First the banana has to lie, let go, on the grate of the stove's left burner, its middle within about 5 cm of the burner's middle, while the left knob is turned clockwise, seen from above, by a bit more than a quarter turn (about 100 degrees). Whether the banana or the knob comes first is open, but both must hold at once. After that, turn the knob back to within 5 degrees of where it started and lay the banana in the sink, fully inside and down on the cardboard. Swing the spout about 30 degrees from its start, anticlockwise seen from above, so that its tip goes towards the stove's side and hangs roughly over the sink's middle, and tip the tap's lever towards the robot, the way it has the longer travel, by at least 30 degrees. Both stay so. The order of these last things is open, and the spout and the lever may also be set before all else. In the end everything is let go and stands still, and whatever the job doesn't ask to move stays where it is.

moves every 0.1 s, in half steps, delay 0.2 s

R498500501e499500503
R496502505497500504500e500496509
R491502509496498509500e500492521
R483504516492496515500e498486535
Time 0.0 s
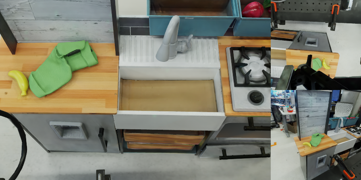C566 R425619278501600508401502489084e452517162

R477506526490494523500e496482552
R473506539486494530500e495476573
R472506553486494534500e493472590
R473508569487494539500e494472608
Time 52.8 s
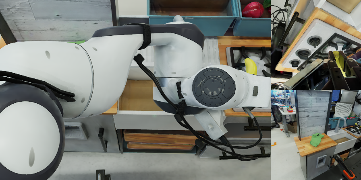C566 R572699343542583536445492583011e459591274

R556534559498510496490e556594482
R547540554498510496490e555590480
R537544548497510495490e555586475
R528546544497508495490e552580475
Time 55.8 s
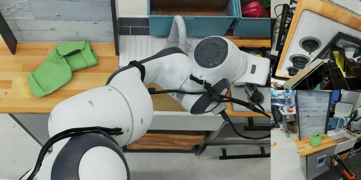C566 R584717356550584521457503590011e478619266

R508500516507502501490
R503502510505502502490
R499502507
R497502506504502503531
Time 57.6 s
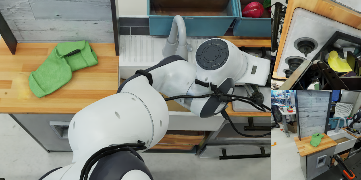C566 R586718359550583524458500591042e484621263

R471450484
R458438481
R451432476499504503477
R449430468497504504477e434380542
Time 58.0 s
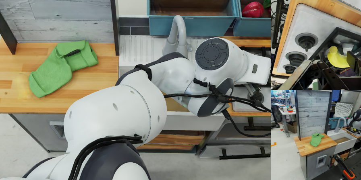C566 R585714358551582525456500590042e481616265

R463448468497506504480e452404530
R476468467497506504489
R491482471
R500492475
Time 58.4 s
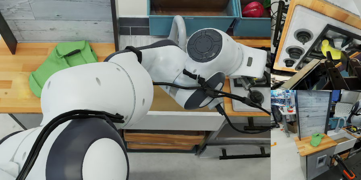C566 R579706358550583525456500590019e474604271

R505494479
R505494484
R503492489
R503492496
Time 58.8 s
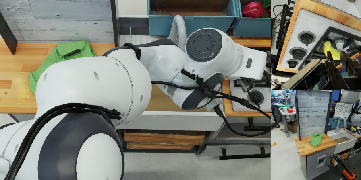C566 R578705356549584524457500590018e473600271

R502492499
R503496501
hold
hold
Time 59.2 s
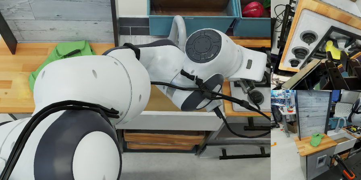C566 R578705355550583523458500591018e472599272

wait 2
R507502496e500508500
R518508486500504500500e501516497
R532514470500510500500e501528497
R545524456502514504500e502544495
R551532451503516505500e501560493
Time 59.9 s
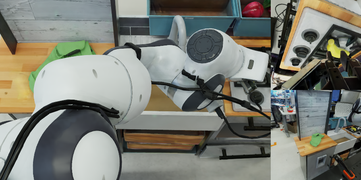C566 R579704353551583523458501591018e472599272

R548536459505514504500e502572490
R540538477507512505500e501582486
R528540497510506506500e502586483
R514540513511500508500e502584483
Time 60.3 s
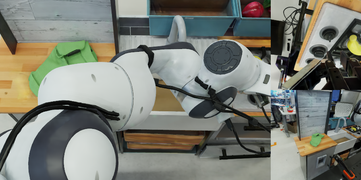C566 R588705343551584518468499595018e472603271

R502540526511496508500e503578480
R494540532510494506500e504568482
R489536531507494505500e505556484
R487532527505494504500e507542487
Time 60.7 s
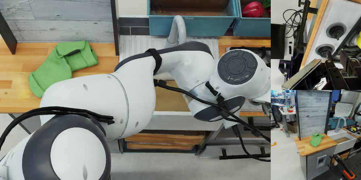C566 R592707341549585521472493596018e471611270

R487528523504494503500
R488524520502494504500
R488522520502496504500
R489522517502496504500
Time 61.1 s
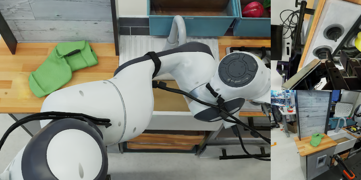C566 R592709343548585523471491595018e471615269

R491520514
R496516509
R499510503
R504506498
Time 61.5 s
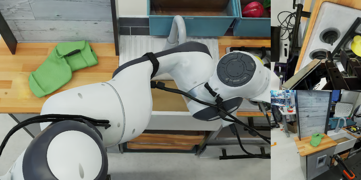C566 R590711345547585524469490595018e471616269

R503506494
R505506493
R502504495
R500504496
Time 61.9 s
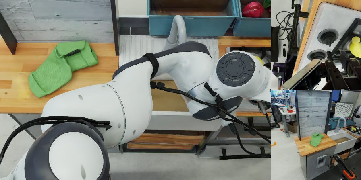C566 R590711346547585525469490594018e472617268

R498504496
hold
hold
hold
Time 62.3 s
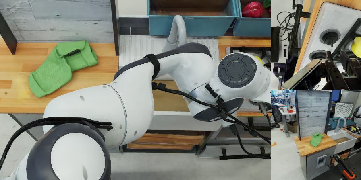C566 R591712345546585524469490595018e472617268

R497496504
R497496504
R498494505
R498492505
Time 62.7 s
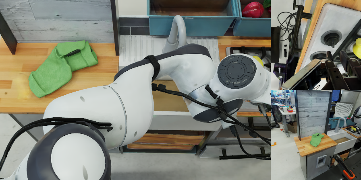C566 R591712344546585524469490595018e472617268

R498492505
R500492504
R499492503
R501492502
R501492502
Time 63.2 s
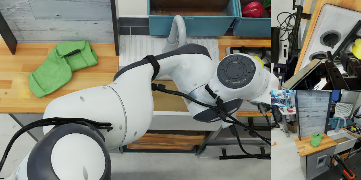C566 R590712345546585524469490595018e472618268

R501500502
R503508501
R503516501
R505522502
R508524502
R511524503
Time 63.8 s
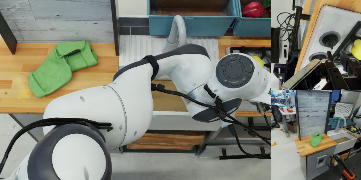C566 R590713345546585524469490595018e473618268

R511516503e538492491
R510514506e537492489
R509514509
R507508510
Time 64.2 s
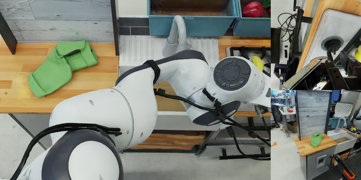C566 R590717345547585523470491595018e476618267

R506504508506508503500
R504504507509516504500e522490495
R503504505512520505500e522488495
R503504505513522507500
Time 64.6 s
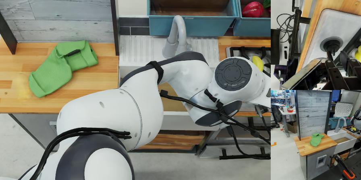C566 R591718346547585524472489595018e478618266

R505500504514524509500
R505500504513524507500
R504502503509516504500
R503506501505508504500e514494497
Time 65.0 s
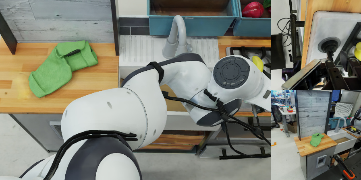C566 R591718347547585524484482597018e480617266

R504506498e514494497
R505506497
R505502497
R505504497
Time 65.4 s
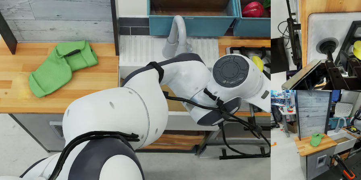C566 R591718347547585523489479597018e481616266

R503504496
R501504497
R499504498
R499504498
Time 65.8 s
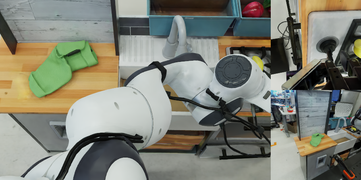C566 R591717347547585524489479597018e482616265

R499504498
R499504498
R499504498
R499504498
R499504498503508501500
R499504498508516502500
R499504498512524505500
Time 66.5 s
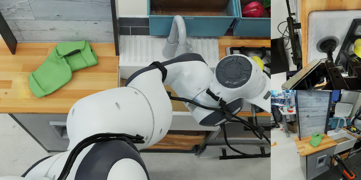C566 R591717347547585524490479597018e482616265

R499504498514530506500
R501504497515530508500e506496499
R501504497514530506500e506494499
R501504497509522504500
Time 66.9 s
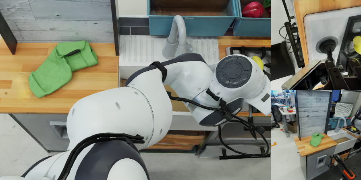C566 R592717347547585524501472596018e482616265

R500504496505514504500
R501504493502506504500
R499504494
R499504494
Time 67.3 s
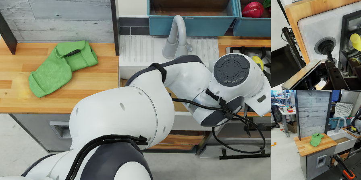C566 R592717348548585523511468594018e483615265

R499504494
R499504494
R499504494
R499504494
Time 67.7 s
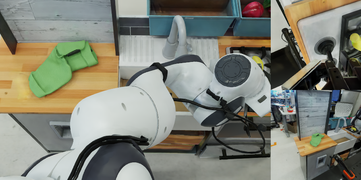C566 R592717348547585524512467594018e483615265

R499504494
R499504494
R499504494
R499504494
R499504494503508501500
R502504495506516503500
R502504495510524506500
R502504495513530507500
R502504495513530507500
R500504496513528507500e504496500
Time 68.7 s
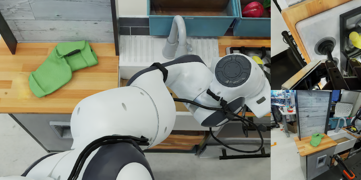C566 R592717347547585524520464591018e483615265

R500504496506520503500e504496500
R500504496504512503500
R499504498503506501500
R499504498
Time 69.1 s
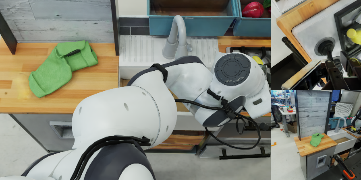C566 R592717347547585522532460586018e483614265

R499504498
R498504496
R498504496
R498504496
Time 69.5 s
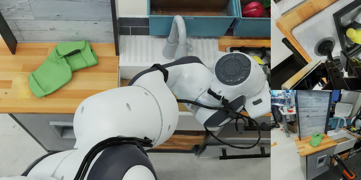C566 R592717347547585522533459585018e484614265

R498504496
R498504496
R498504496
R498504496
R498504496
R500504496506512503500
R500504496512524505500
R500504496515534508500
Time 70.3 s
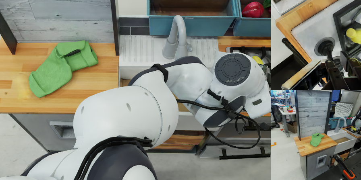C566 R592717347547585523534459585018e484614265

R500504496518538509500
R500504496513528507500
R498504496506516503500e500500500
R498504496503508501500
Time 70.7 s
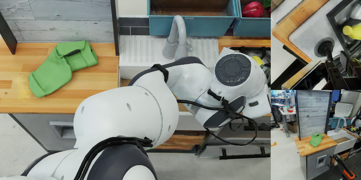C566 R592717347548585523547454575018e484614265

R499504498
R499504498
R499504498
R499504498
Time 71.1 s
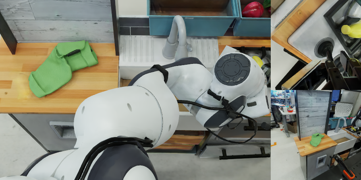C566 R592717347548585522550453572018e484614265

R499504498
R499504498
R499504498
R499504498
R499504498
R499504498
R498504496506512503500
R498504496512524505500
R500504496515532508500
R500504496518536509500
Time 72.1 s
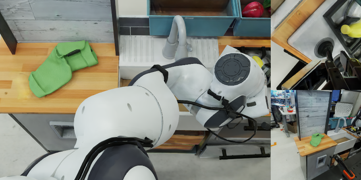C566 R593717347548585522553452570018e484614265

R498504496512526505500
R499500503508516502500
R498494510504508500500e500498500
R499490512
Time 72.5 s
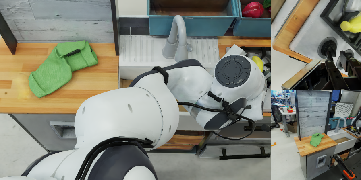C566 R593719345547586521564450558018e484614265

R499490512
R499490512
R499490512
R499490512
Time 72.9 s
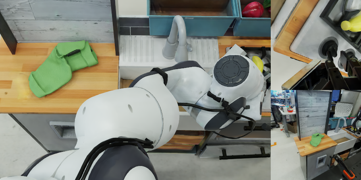C566 R592719345548586520566450556018e484614265

R499490512
R501490511
R501492506
R504496503
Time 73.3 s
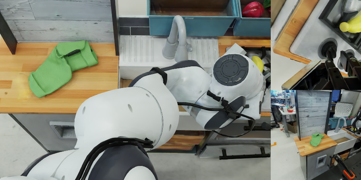C566 R592719345548585520566450556018e484614265

hold
hold
hold
hold
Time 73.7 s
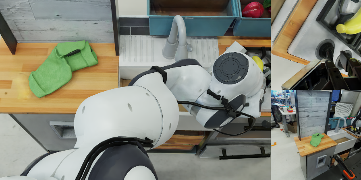C566 R592718346548585521566449556018e484614265

hold
R501502497504508503500
R501502497508516502500
R502502499512524505500
R502502499515530508500
R501502497515530508500
R499504498514530506500
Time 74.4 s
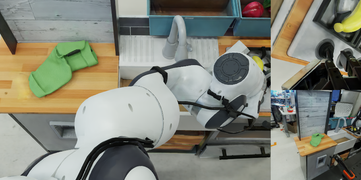C566 R593718346548585521571448548018e484614265

R499504498509520504500
R497506499504512503500e502500499
R495508498501506502500e502500499
R493510499
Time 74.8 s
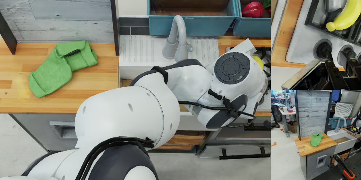C566 R593717346549585521577447535018e484613265

R496506500
R495506498
R496506500
R497506499
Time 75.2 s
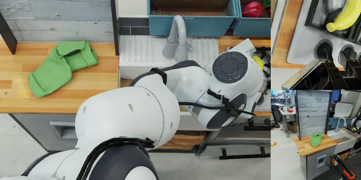C566 R593717346550585520578447533018e484614265

R497506499
hold
hold
hold
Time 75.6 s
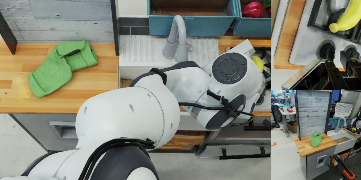C566 R592719346549585520578447533018e484614265

R503496501
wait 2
R502498499504510503500
R502500499509518504500
R501500497514528506500
R501502497517534507500
R501502497517534507500
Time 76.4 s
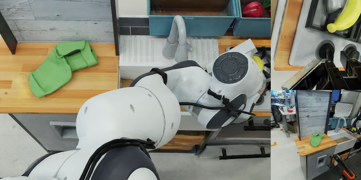C566 R593718346549585520581448527018e485614265

R499502498517532507500e502502499
R498504501513522502500e500502500
R497506499507514501500
R498506501504506500500
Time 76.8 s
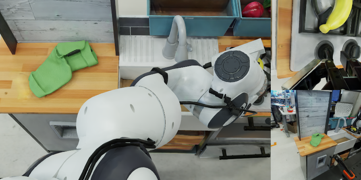C566 R593718345549585519586449509018e485613265

R498504501
R498504501
R498504501
R498504501
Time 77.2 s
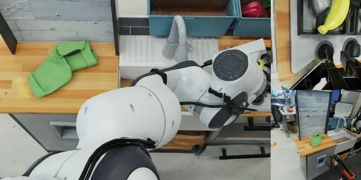C566 R593718345549585518586449505018e485613265

R498504501
hold
hold
hold
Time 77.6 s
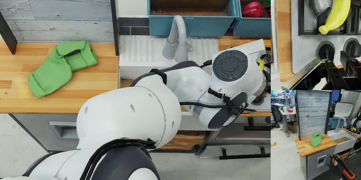C566 R593718345549585519586450504018e485614265

R502500499
R502498499
R502498499500500500512
R502498499500500500512
R502498499500500500510
